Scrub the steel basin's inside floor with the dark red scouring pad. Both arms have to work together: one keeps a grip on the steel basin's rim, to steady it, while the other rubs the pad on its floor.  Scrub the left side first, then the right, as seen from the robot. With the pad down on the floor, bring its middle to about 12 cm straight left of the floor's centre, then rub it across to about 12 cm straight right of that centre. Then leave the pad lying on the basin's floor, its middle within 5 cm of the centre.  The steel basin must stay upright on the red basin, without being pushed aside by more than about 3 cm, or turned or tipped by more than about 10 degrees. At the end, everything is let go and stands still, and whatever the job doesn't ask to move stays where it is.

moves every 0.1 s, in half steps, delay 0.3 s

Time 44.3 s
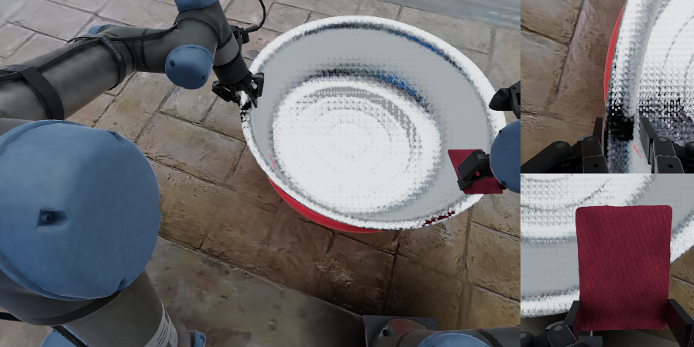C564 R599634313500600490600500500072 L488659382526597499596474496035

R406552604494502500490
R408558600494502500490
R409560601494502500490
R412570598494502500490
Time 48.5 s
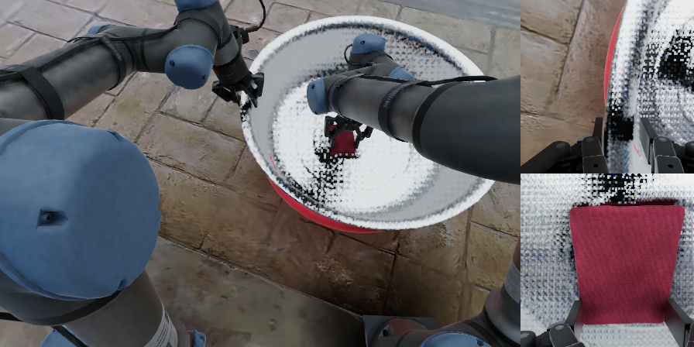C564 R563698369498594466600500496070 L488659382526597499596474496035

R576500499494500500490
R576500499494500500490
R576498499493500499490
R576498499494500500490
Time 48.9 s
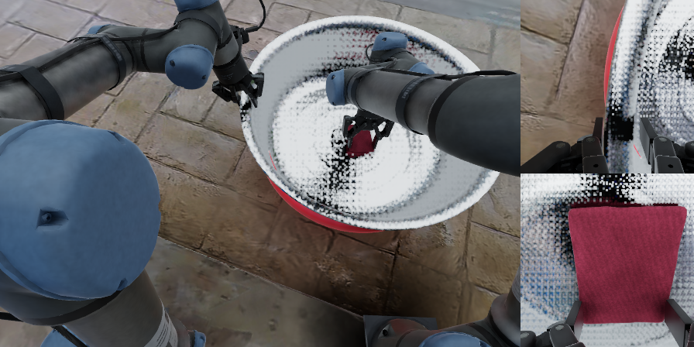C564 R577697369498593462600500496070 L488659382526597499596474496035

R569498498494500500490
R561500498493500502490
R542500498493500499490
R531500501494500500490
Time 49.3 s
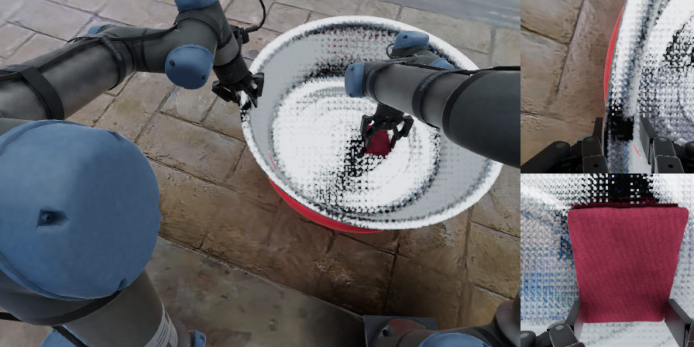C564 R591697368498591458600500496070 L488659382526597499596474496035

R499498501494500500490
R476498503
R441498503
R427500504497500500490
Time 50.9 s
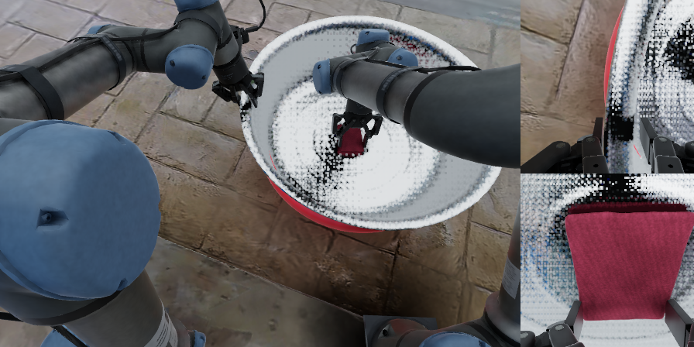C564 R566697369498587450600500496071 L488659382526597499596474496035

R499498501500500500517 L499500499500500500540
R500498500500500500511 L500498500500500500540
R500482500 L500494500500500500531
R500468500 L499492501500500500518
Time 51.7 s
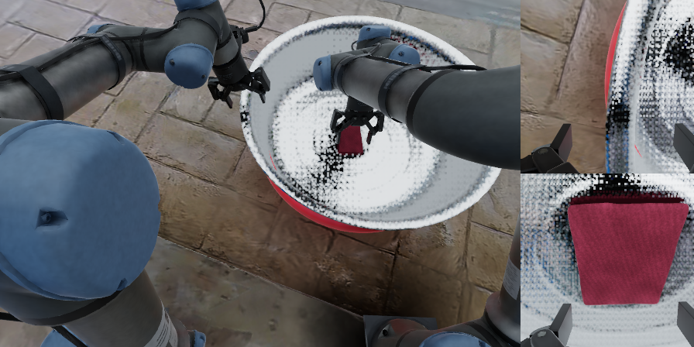C564 R566692369498587450600500496087 L488658382526597498597474496088

R500364503528500498500 L480420501
R501364501528498498500 L479418500
R499374501528498498500 L480424501
R501382499525500499500 L482432502
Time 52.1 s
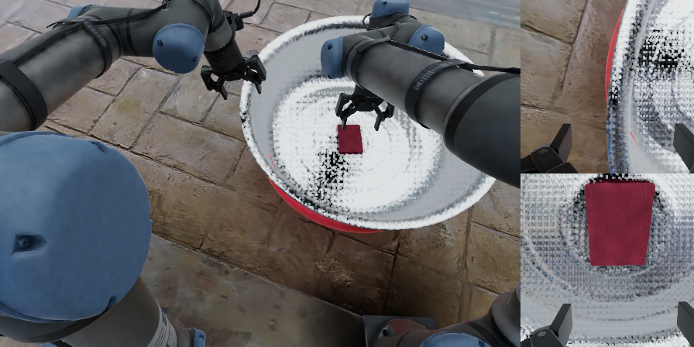C564 R566670370498594466600500496087 L485647382526597498597474496088

R500412500520500499500 L487450502
R501434501514500499500 L492462500
R500468503508500500500 L496480499
R500488500 L499488501
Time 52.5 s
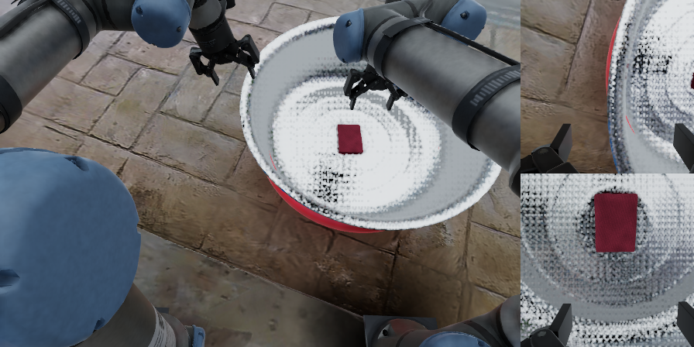C564 R566649370499598481600500496087 L481635382526597498597474496088

L500496500
hold
hold
hold
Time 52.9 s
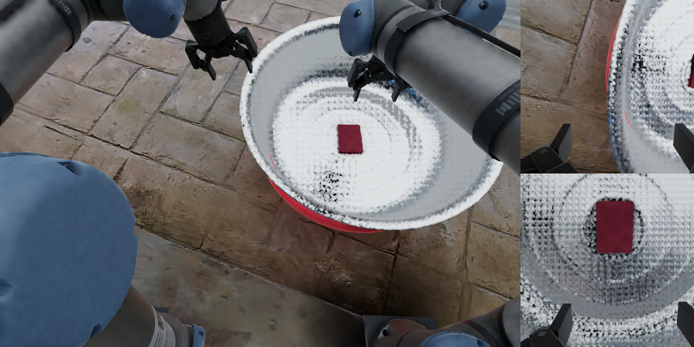C564 R566645370499599485600500496087 L481632382526597498597474496088

hold
hold
hold
hold
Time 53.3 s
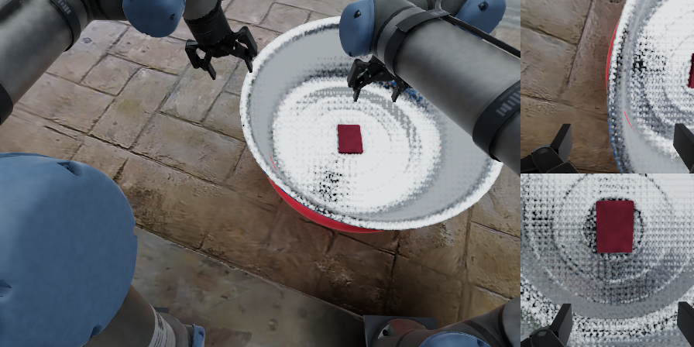C564 R566645370499599485600500496087 L481632382526597499597474496088

hold
hold
hold
hold
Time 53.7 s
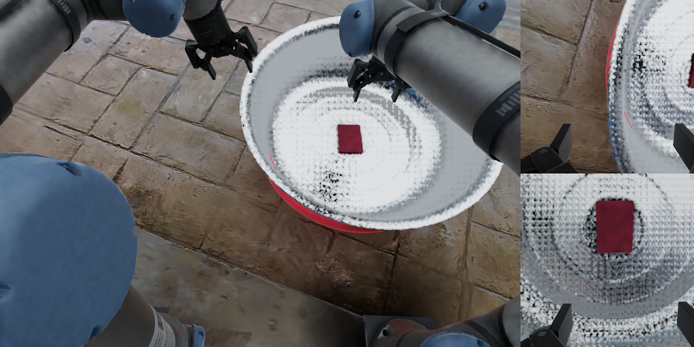C564 R566645370499599485600500496087 L481632382526597499597474496088

hold
hold
hold
hold
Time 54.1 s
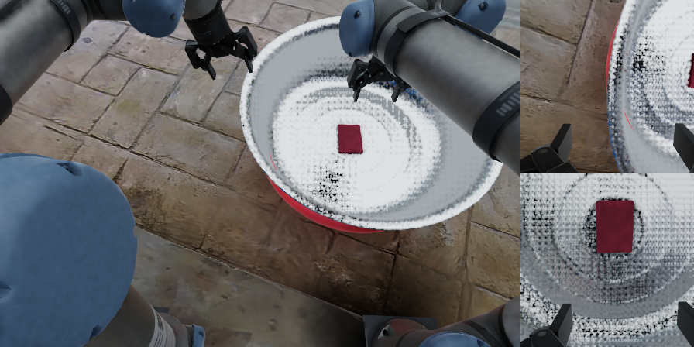C564 R566645370499599485600500496087 L481632382526597499597474496088

done
